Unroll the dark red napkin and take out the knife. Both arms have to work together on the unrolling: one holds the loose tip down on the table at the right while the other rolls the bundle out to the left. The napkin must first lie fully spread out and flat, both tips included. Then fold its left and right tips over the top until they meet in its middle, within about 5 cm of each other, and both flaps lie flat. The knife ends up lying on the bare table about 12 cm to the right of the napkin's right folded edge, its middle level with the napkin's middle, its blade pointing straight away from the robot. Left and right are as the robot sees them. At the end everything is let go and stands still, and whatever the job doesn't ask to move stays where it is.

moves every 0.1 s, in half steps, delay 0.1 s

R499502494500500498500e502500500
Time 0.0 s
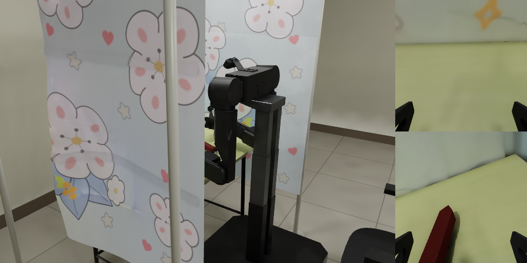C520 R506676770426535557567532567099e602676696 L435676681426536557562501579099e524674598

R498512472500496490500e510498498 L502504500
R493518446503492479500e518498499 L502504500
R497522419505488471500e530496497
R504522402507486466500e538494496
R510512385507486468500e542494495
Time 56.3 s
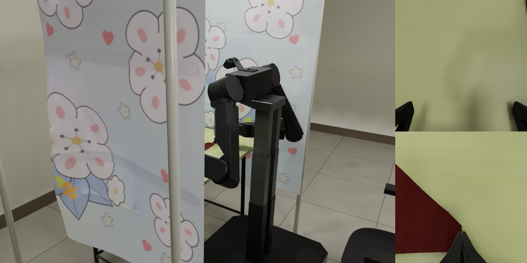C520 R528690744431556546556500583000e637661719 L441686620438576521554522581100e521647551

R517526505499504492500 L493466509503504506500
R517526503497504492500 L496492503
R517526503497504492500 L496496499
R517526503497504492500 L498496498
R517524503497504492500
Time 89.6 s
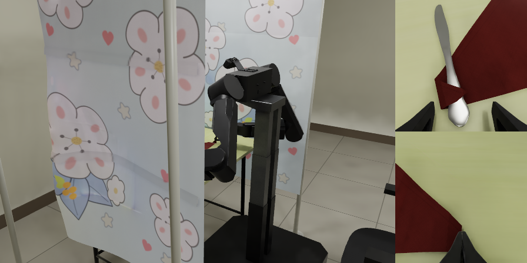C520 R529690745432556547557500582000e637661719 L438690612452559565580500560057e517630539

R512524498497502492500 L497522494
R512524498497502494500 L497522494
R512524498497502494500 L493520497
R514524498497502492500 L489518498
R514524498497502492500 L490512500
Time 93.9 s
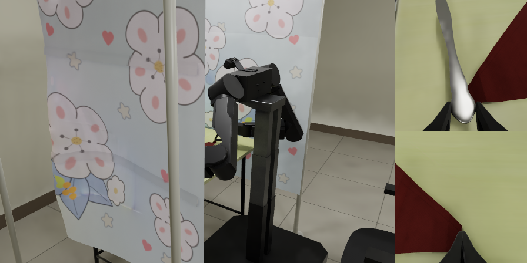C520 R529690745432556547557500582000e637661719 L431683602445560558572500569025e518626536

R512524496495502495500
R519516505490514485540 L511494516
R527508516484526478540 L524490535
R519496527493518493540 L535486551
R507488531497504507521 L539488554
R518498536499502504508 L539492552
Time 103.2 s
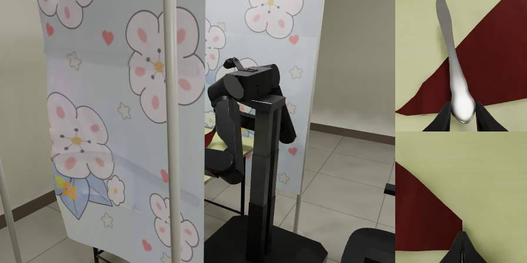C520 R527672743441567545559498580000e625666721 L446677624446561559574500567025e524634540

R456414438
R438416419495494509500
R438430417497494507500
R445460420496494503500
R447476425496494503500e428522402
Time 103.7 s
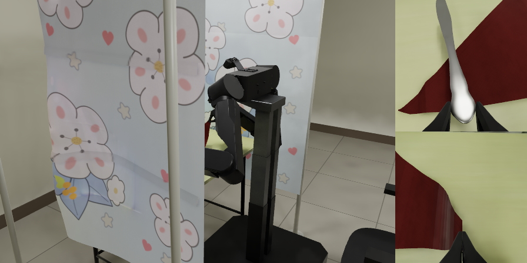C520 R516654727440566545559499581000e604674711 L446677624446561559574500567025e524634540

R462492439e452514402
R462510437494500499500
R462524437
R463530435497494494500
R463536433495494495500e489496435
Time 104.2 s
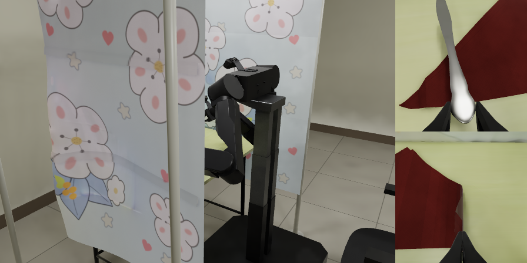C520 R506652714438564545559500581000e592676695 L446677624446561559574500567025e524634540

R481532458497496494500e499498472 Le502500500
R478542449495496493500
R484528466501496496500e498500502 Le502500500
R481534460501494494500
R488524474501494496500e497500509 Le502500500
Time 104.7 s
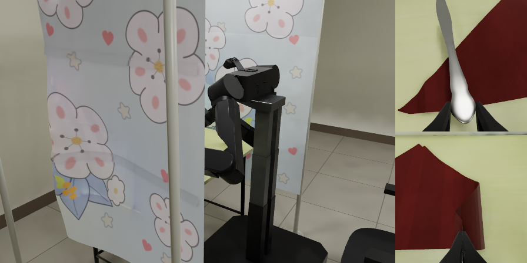C520 R501657706438565544559501581000e590676688 L446677624446561559574500567025e524634540

R484542466501496494500
R488534474e501500508 Le502500500
R484550462501496492500
R477554457501496496500
R476574453501496494500
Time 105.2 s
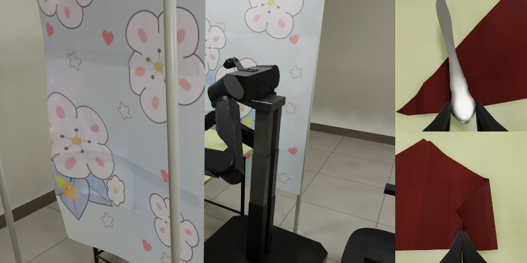C520 R496664701438563546560500580000e589676688 L446677624446561559574500567025e525634540

R480582449499494492500
R486586450496494490500e502502510
R492564463497496492500e494502523
R494552473503492493500
R498552488503494495500
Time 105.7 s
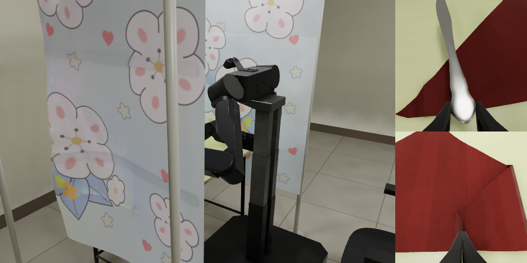C520 R492675693438565544559502580000e587676688 L446677624446561559574500567025e525634540

R502558488503496493500
R504550487503496491500e496502537
R506544487501496492500e493502542
R501534494505492495500
R505534493503496495500
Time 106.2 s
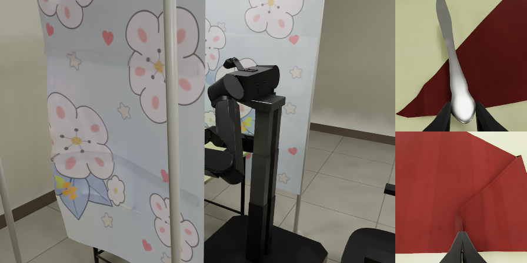C520 R490682692439566544559501581000e586676692 L446677624446561559574500567025e524634540

R507534493503496495500
R507536491501496494500e497500529
R509536491501496494500e493500534
R504526497505494495500
R508522499503496495500
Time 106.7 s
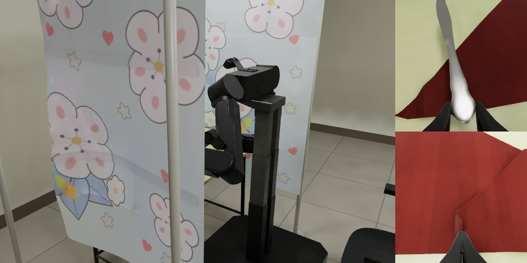C520 R490686690438566544559501581000e584676695 L446677624446561559574500567025e525634540

R508518499501496496500
R510518498501496494500
R510518500501498496500
R508514501
R508514499
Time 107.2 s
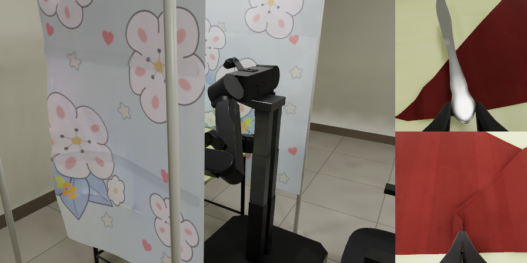C520 R490687691439566544558500581000e584676696 L446677624446561559574500567025e525634540

R504510497
R504506497
R502504498
hold
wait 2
R489502482500484498540
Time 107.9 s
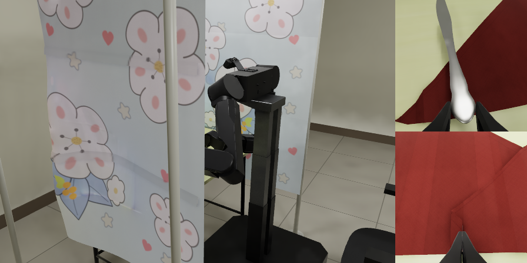C520 R491688690439566544558500581000e584676697 L446677624446561559574500567025e525634540

R476502463500468498540
R468498463503478504540
R462498464503494506520
R469512458500500500507e456494481
R468512452e454494481
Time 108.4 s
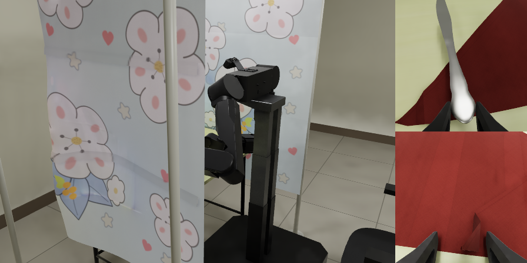C520 R486692681435568535547499588049e581676698 L446677624446561559574500567025e525634540

R471510470
R478516477
R485508482
R492500487e485498496
R497468494e481496509
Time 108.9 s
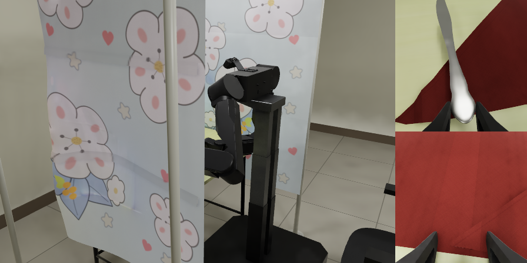C520 R482695678434566536546499589049e577675697 L446677624446561559574500567025e525634540

R500436498
R515412528501498506500
R530404562500500510500
R532432572502502510500
R521456553499502508500
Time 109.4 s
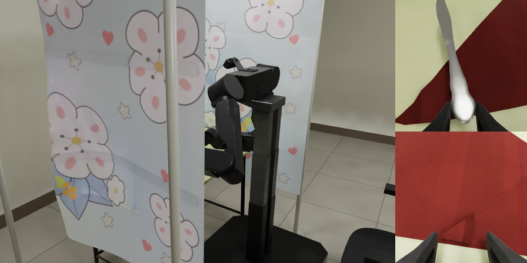C520 R489682685435568534545498589049e578675704 L446677624446561559574500567025e525634540

R512468535499502506500
R509470531499504506500
R507476529
R504478526
R504480524
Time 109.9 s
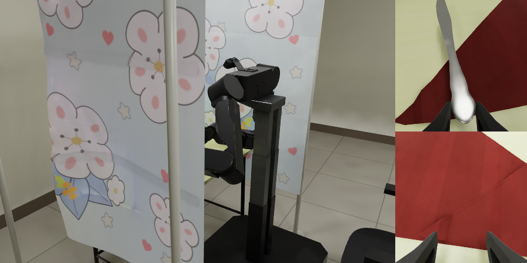C520 R492679690435568534545499589049e581675709 L446677624446561559574500567025e525634540

R504480524e518502497
R504480524e519502495
R508482523499504504500
R506490511
R504492512
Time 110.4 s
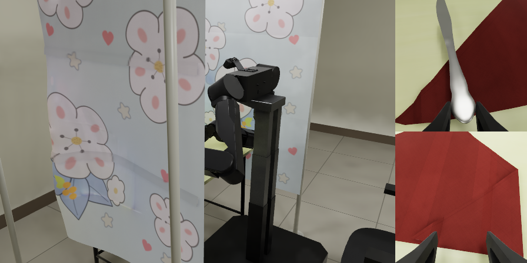C520 R493677693434567534545499589049e583675710 L446677624446561559574500567025e525634540

R501492508e509502491
R501492508e506502489
R503492506
R498490502
R498492502
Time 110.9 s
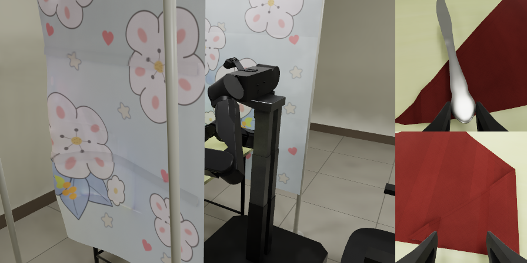C520 R493677694434567534545499589049e585675710 L446677624446561559574500567025e525634540

R500496502
hold
hold
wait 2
R501500504e502500498
R502504514498504500500e511502494
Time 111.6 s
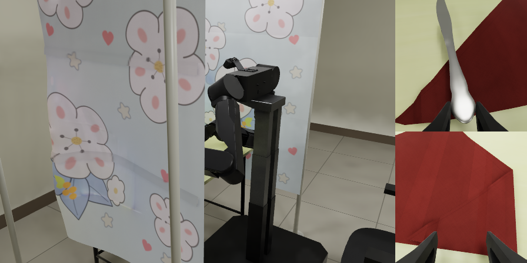C520 R494676695434566535546499589049e587676709 L446677624446561559574500567025e525634540

R509510531496506499500e525502492
R516518546493508497500e539502488
R526522563491512497500e552502485
R535526577491516497500e564500484
R549528593494518499500e574498484
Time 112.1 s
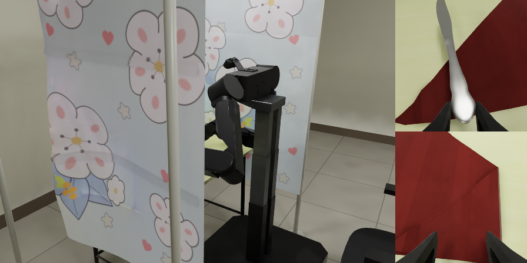C520 R497679706436568536552503585049e596676705 L446677624446561559574500567025e525634540

R561530604496518501500e584494482
R576528609496518501500e590488477
R587524612498520502500e591484475
R595514614503522506500e591478473
R605506611505520505500e589474474
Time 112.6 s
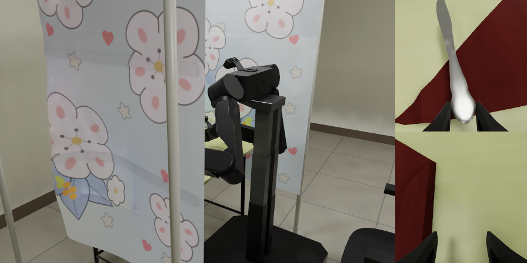C520 R514685731440566544564507577049e615673698 L446677624446561559574500567025e525634540

R610496606509518505500e587470472
R614484601513518506500e583466472
R610476590513516506500e577464473
R606468578515512506500e569464475
R594462568517510505500e559464478
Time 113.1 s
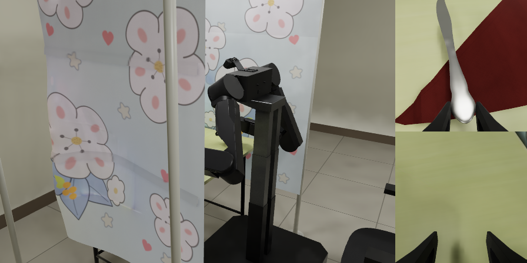C520 R540681754442558557572505569049e634666690 L446677624446561559574500567025e525634540

R584462555515508504500e550468484
R566466542512506502500e539474488
R548470533511504502500e529480493
R525480516507500503500e518488499
R511490508e509494503
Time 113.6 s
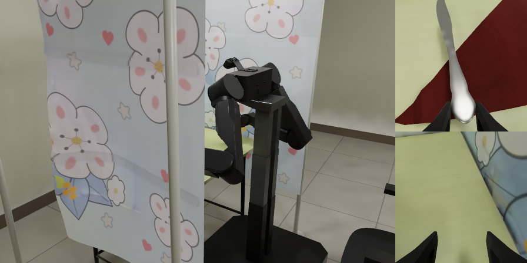C520 R554674763444550566576500565049e643660686 L446677624446561559574500567025e525634540

hold
hold
hold
hold
hold
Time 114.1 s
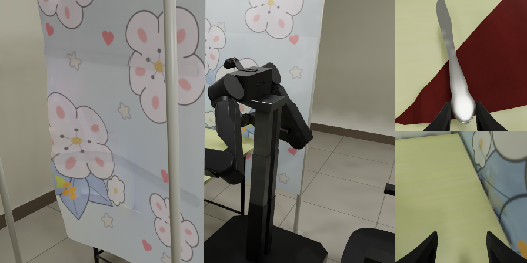C520 R555674763443550566576500566049e644659686 L446677624446561559574500567025e525634541

hold
hold
hold
L514502526
L531502552
L545498578506502499490
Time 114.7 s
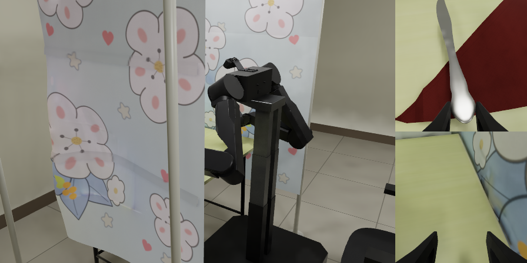C520 R555674763443550566575500566049e644659686 L447679626445562556572502569025e525637542

L534490559506504501490
L529490554504504501490
L534496557
L543494580506504501490
L534492557506504501490
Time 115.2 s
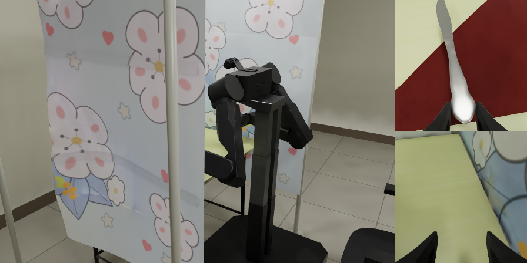C520 R555674763443550566575500566049e644659686 L455679641445561557573502568025e527647550

L529492552
L531496556
L543492578506502499490
L533492555506502499490
L531492552506502499490
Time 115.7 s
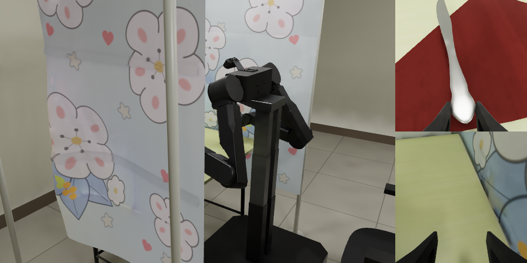C520 R555674763443550566575500566049e644659686 L463680654446561558573500568025e530656560

L532496558
L543494576506504499490
L533490555506504499490
L528492546
L531496554
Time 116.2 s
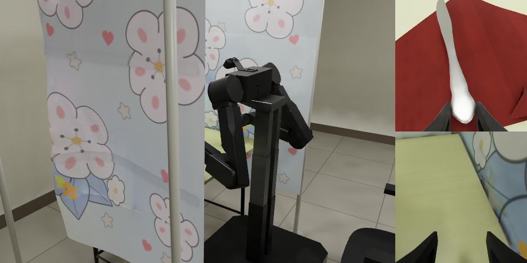C520 R555674763443550566575500566049e644659686 L468681664445562557573502568025e533664571

L543496576
L531500552
L528504546
L531508552
L544508574
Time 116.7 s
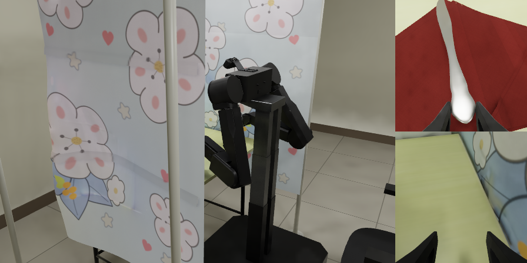C520 R555674763443550566575500566049e644659686 L476680678444560557573502569025e537669582

L531506552
L527508544
L530510550
L544508572
L533506553
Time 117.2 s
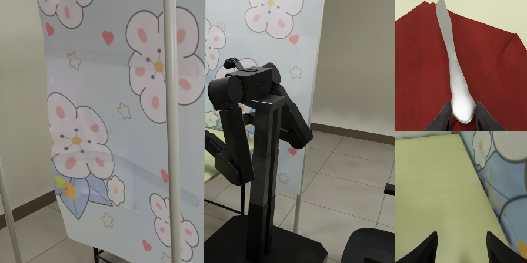C520 R555674763443550566575500566049e644659686 L485680693446560559573500568025e542673597

L528508546
L529510552
L544508572e492510554
L533504553e477508532
L528506548498506502490
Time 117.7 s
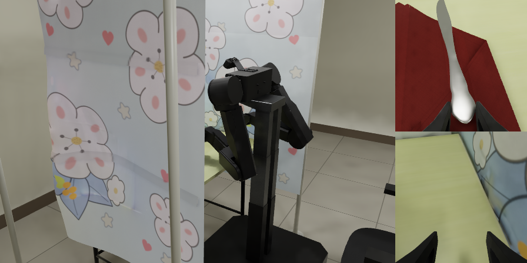C520 R555674763443550566575500566049e644659686 L492680706447560560574498568025e545675608

L530512548
L545514568
L535504555e474504539
L528508548e459506535
L527510552497506505490
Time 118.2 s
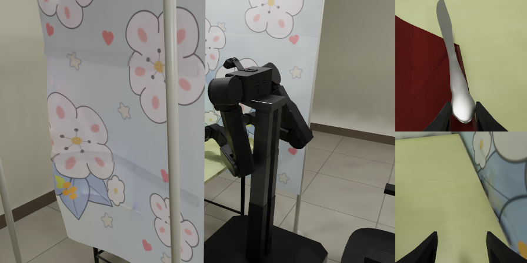C520 R555674763443550566575500566049e644659686 L497681717445559559573499569025e543676619

L542518562
L538510549e482500541
L532506549e467500544
L527508554497504505490
L540518562
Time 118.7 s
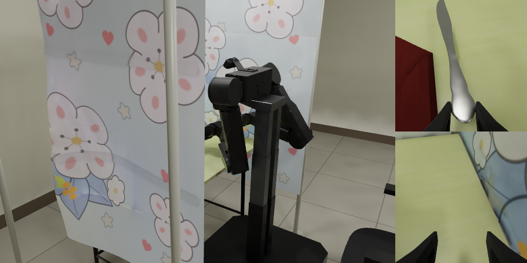C520 R555674763443550566575500566049e644659686 L503682729445560558573500568025e538676629

L538510549e483494545
L529516540e466494538
L520528537499504504490
L519540519
L528536520495502497490e481494523
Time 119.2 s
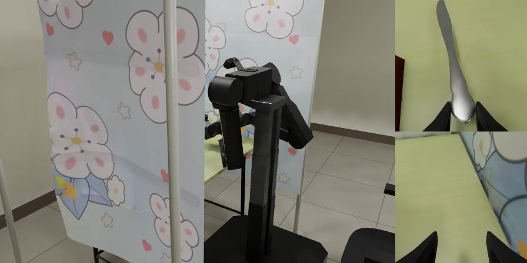C520 R555674763443550566575500566049e644659686 L509686739445560558573501568025e534674638

Re498502500 L519514515e465496520
Re498502500 L508506511497506507490e460496515
L508514509
Re498502500 L505520503e475496510
L511526506
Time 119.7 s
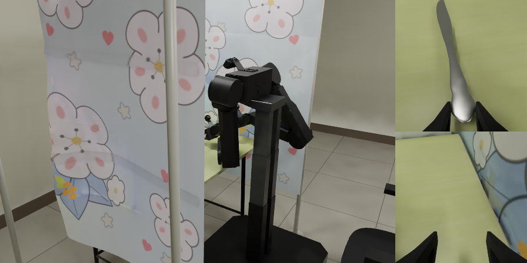C520 R555674763443550566575500566049e644659686 L513688743446560559573499568025e530673643

L506510513
L505524503e480496511
L507526503e476496512
L501518506
L500526498
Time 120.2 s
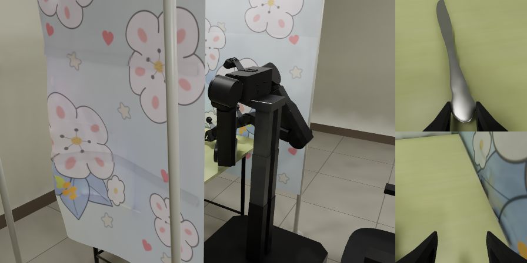C520 R555674763443550566575499566049e644659686 L515690746446559560574499568025e526672646

L501530496
L503528495e483496507
L503526495e477496508
L500516498
L495516493
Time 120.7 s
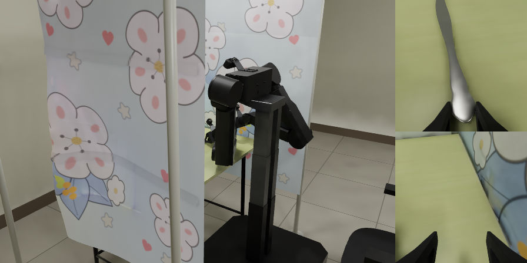C520 R555674763443550566575499566049e644659686 L516693747446559560574499567025e524671648

L494514491
L497512492
L497512492
L497512492
L497510492
L499508494
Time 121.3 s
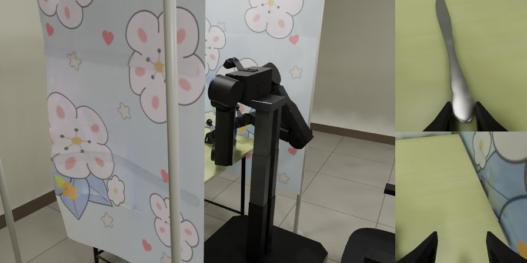C520 R555674763443550566575499566049e644659686 L515694746446559560574500567025e524671648

L499506496
L500504498
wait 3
L502502500500500500523
L500502500500500500523
L500502500500500500520
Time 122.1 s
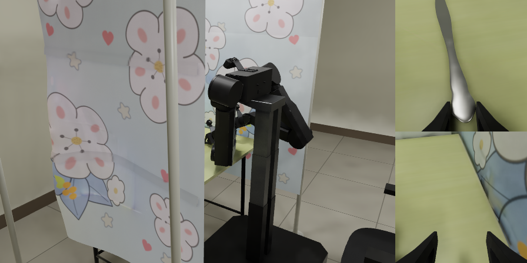C520 R555674763443550566575499566049e644659686 L515695745445560559573500568043e524671647

hold
hold
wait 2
L504472499
L506444497
L486424478
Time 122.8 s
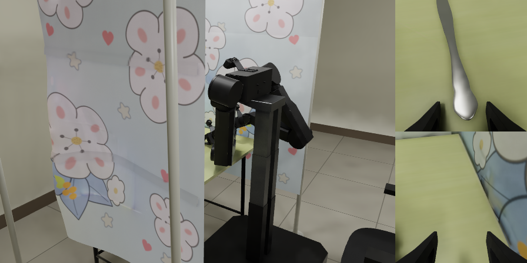C520 R555674763443550566575499566049e644659686 L516693744447563556573502568045e521671646

L459412462509500503500
L443436448509500503500e425500459
L451462447508500501500e434500454
L457472448506502501500
L476476467506502501500
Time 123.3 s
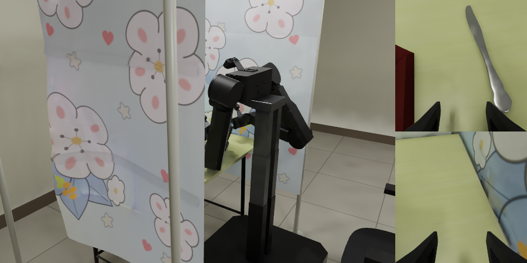C520 R555674763443550566575499566049e644659686 L504684731445562557573502568045e509671638

L475476468506500501500
L467478457
L456478442
L469486458
L474482462
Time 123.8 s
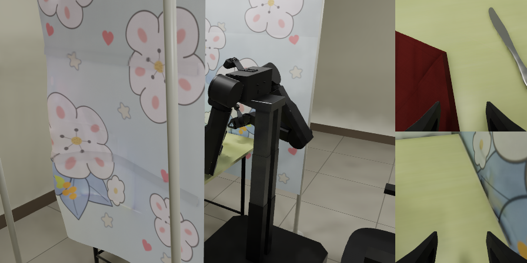C520 R555674763443550566575499566049e644659686 L495682720444560557573503568045e500670625

L473480458506502497500
L454480439
L462486455
L474482462e490496453
L478482461506500497500e494494448
